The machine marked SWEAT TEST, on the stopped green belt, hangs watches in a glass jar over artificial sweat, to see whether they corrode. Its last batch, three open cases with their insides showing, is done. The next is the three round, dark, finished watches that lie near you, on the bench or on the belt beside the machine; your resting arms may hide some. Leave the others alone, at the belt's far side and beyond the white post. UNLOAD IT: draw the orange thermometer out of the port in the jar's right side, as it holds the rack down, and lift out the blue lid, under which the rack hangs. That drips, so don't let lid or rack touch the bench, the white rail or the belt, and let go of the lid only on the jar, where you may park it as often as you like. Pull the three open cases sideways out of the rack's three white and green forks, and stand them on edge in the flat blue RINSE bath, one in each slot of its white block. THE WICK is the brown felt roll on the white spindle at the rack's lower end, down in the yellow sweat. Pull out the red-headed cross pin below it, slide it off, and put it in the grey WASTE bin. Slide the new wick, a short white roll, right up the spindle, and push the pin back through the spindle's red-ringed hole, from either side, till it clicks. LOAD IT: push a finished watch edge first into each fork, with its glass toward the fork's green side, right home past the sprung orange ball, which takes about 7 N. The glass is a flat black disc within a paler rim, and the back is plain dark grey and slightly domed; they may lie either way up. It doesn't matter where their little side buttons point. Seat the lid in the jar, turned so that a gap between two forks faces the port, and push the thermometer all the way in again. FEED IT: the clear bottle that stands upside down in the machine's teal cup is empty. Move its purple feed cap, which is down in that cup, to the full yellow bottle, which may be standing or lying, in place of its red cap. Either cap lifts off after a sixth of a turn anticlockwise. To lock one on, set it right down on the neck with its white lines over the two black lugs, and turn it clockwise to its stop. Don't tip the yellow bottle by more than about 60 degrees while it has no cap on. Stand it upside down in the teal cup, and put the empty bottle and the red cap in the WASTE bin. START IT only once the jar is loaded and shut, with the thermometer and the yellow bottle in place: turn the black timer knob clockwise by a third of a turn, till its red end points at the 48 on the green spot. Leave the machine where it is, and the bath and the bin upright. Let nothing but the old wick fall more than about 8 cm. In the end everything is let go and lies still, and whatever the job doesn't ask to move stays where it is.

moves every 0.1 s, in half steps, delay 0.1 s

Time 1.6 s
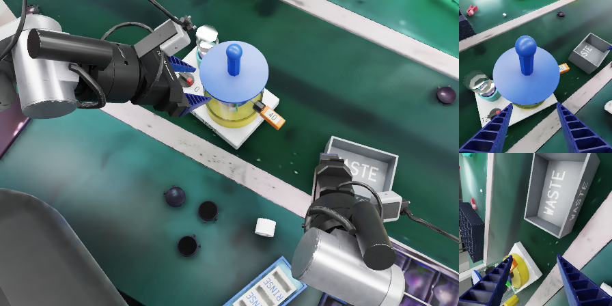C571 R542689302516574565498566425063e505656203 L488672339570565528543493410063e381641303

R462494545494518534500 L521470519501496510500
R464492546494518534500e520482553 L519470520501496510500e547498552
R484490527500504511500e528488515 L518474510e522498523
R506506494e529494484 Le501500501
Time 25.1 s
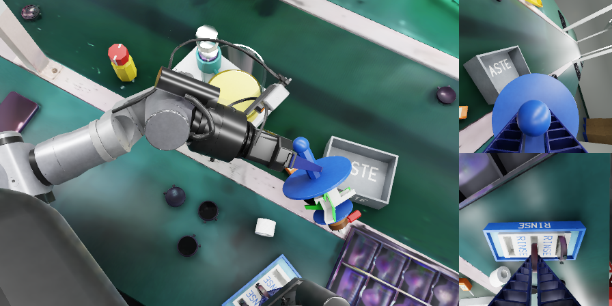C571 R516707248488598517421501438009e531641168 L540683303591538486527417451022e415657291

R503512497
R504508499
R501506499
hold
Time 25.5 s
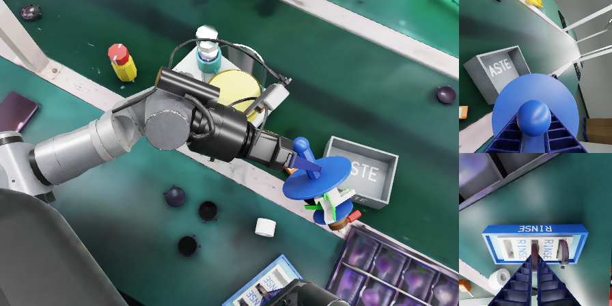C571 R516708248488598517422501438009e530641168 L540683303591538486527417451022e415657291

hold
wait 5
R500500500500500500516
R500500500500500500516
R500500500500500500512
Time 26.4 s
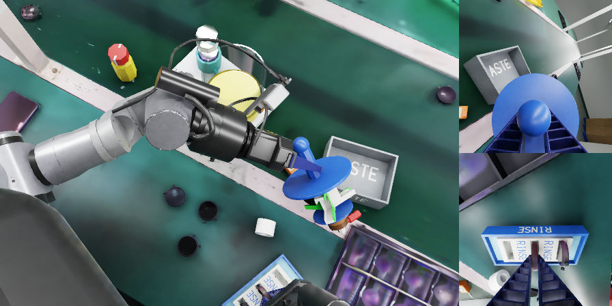C571 R516709248488598517422501438016e530641167 L540683303591538486527417451022e415657291

hold
hold
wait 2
R504478496
R506458492
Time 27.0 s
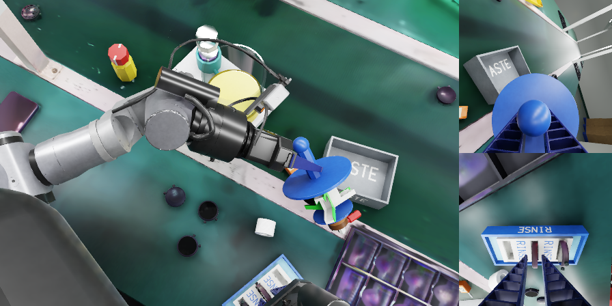C571 R516708247487598517422501438023e531640167 L540683303591538486527417451022e415658291

R512434489511488497500 L496484484477488508490
R510420487523474498500 L491470467452476516490e493504484
R510420490531464495500 L482454450432466519490e494508465
R509424494537458495500 L471458442422460525490
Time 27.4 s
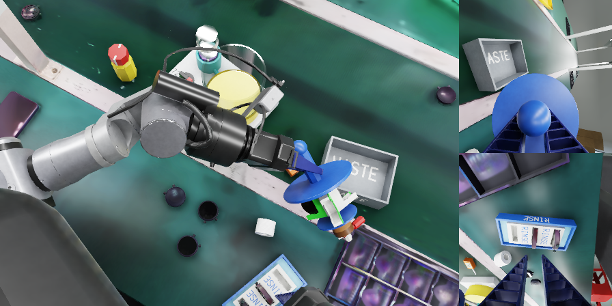C571 R518695245486596526431509429023e533634160 L538679299590542488539411478022e415658287

R507430502540458492500 L464464440416454525490
R511434509540460487500e485462445 L460470450418452521490e493506423
R510438519540462484505e481476457 L450488451418450521490e471500439
R512440524541462482505 L446500450418452521490
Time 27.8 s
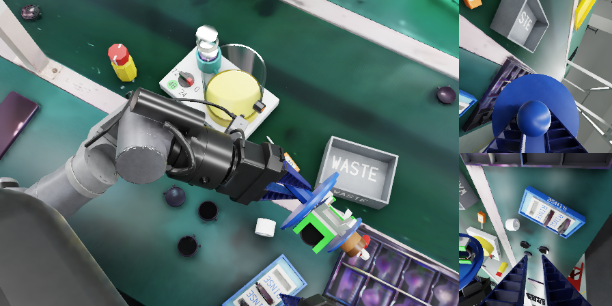C571 R519681247481586547458536417024e533625148 L530673289585551489550427547022e414660272

R512446533543464481500 L439510448416452520490
R515450538543466478500 L431520455418448521490e436486448
R513456545540470478500 L427532459422450520490e427478448
R509476527521486488500e493514504 L458520474457474511490e451486478
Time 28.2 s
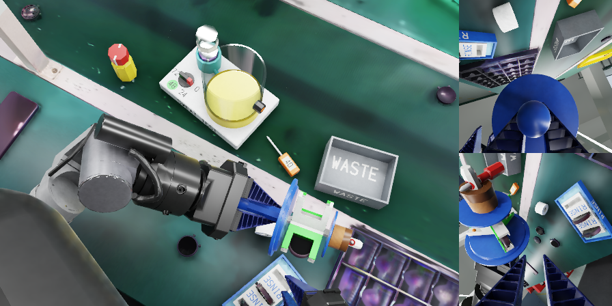C571 R521670254477571566488565425027e530623144 L517676280581557488529478593022e404658261

R508478528521486488500 L458524477456474509490
R507480530523484486500 L464518480457474508490
R508482526519488490500 L462524484467480509490e459482484
R504490513509494494500 L485508493486490503490e470492509
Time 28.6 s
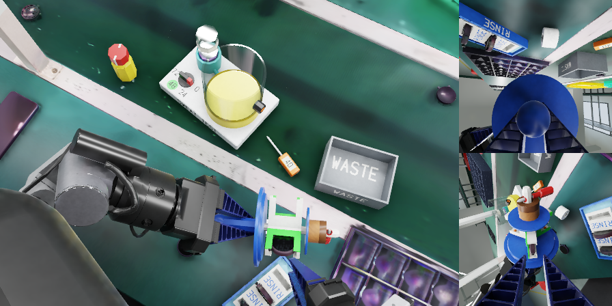C571 R523666260476562574503577436027e529626145 L509681276580558486511510599022e396654253

R501496504 L496502493
L503498494
hold
hold
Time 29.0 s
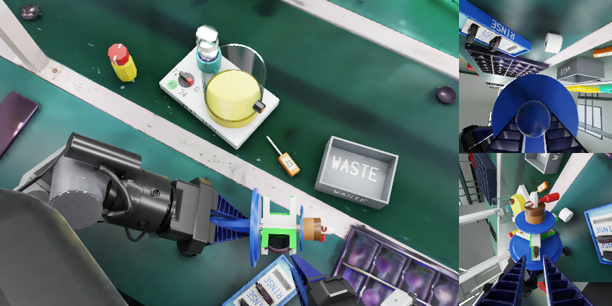C571 R523665261476561575505578438027e529627145 L507682275580558486508513599022e392653254

hold
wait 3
R497506508
R493514515
R487524527499500501494
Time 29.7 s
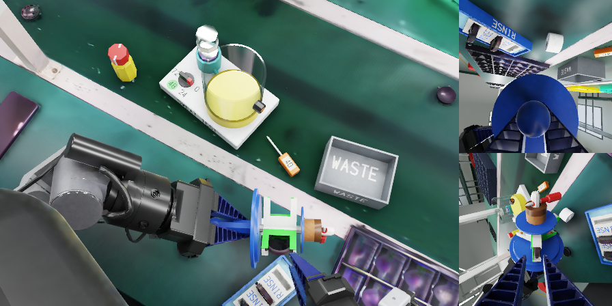C571 R523666262476561575505579438027e529628146 L508682275580558485508513599022e392653254

R482534534499500501494
R485526528500500500494
R490518518
R497508508500500500479
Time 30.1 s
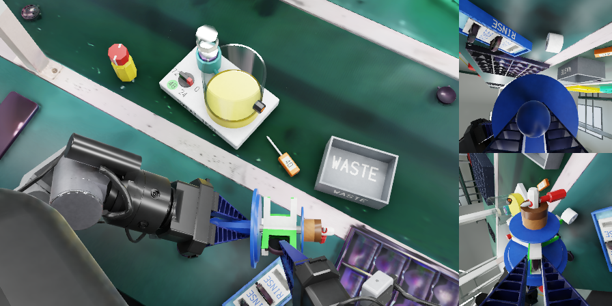C571 R520671267476561575505578438020e529632151 L508682275580558485508513599022e392653254

R499502501500500500480
R503500500500500500493
R501500501500500500492
R501500499500500500492
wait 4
R500494494
R499490487
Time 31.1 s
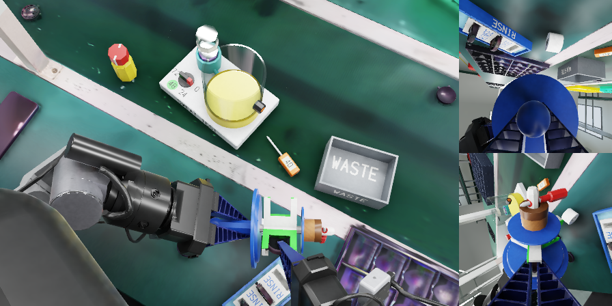C571 R519671268476561575505578438009e528632151 L508682275580558485508513599022e392653254

R495476472
R492466457 L497504506
R494468453497502503492 L497504506
R495476455493504504492
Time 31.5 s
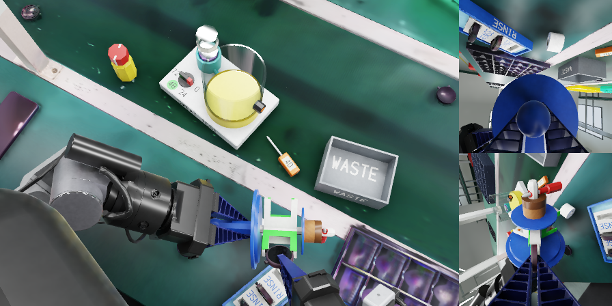C571 R519667261476561575504578438009e528628146 L507682275580558485508513599022e392653254

R501514455473518518492 L501496499
R509548455454532527492
R515572466444542529492
R515580478442548529492
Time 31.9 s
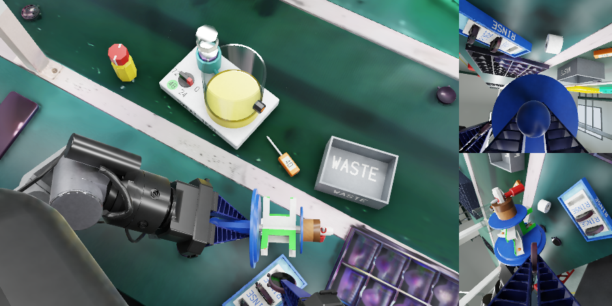C571 R520672252478575563481560422009e530623144 L507682275580558486508513599022e392653254

R511582492443552524492
R511584503444556520492
R505584517449554516492e511566603
R505582526452554510492e501564613
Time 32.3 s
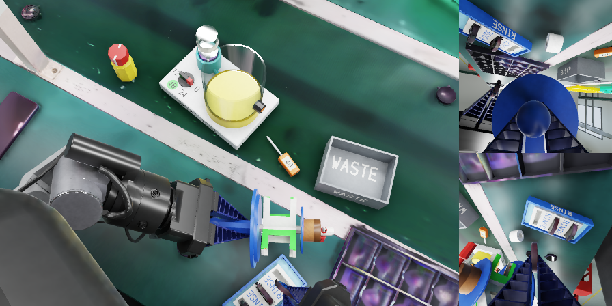C571 R524689250484592535440519422009e536630158 L507682275580558486508513599022e392653254

R501558524465540506492
R503538517477524502492
R503520509489510500492
R499506501
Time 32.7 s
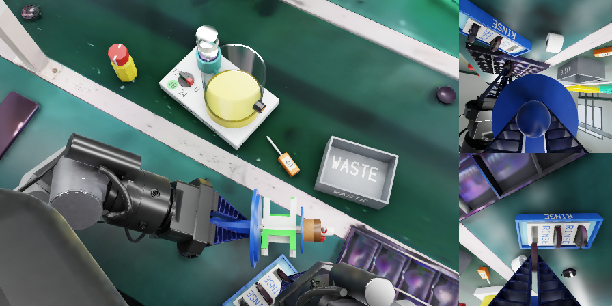C571 R524700254487598518421501438009e536638174 L507682275580558485508513599022e392653254

hold
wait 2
R500506500
R500512500
R501522499
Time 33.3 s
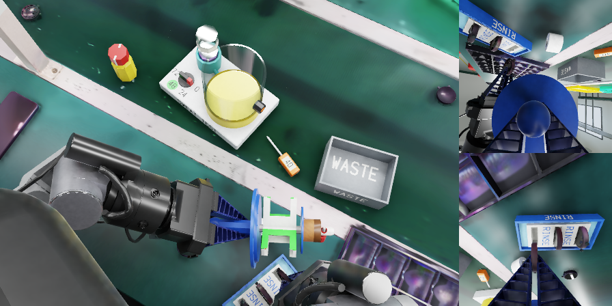C571 R525701255487598517421500439009e536639175 L507682275580558485508513599022e392653254

R500530494
R499530496
R497524497
R497520500
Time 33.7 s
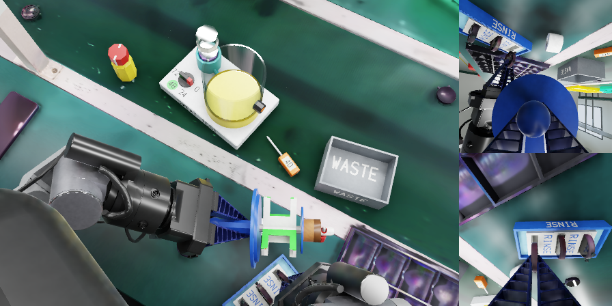C571 R525706254487598517421500439009e535640174 L507682275580558485508513599022e392653254

R499518499
R499512499
R499508499
R499506501
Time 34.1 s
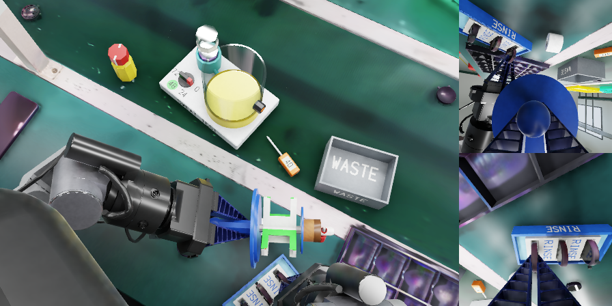C571 R525708254487598517421500439009e534640174 L507682275580558485508513599022e392653254

R497504500
hold
hold
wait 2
R499500501501500501516
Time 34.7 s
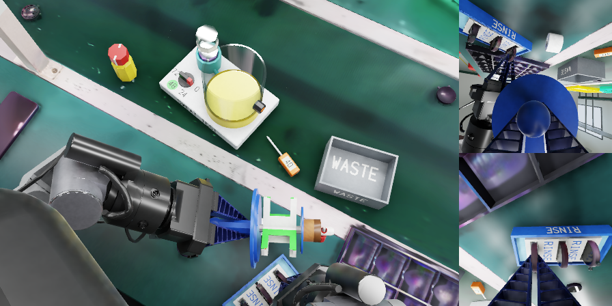C571 R525709254487598517421500439009e534641174 L507682275580558485508513599022e392653254

R499500501501500501516
R500500500500500500512
hold
hold
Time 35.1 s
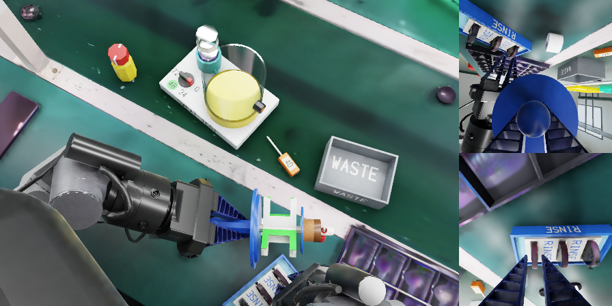C571 R525709254487598517421500439023e534640174 L507682275580558485508513599022e392653254

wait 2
R506466497500502500500 L499500501497500500490
R510434493 L497500503494500500490
R512420536510514502500 L485502522469496494490e468500564
R506422575517526503500 L477504539444494491490e452496597
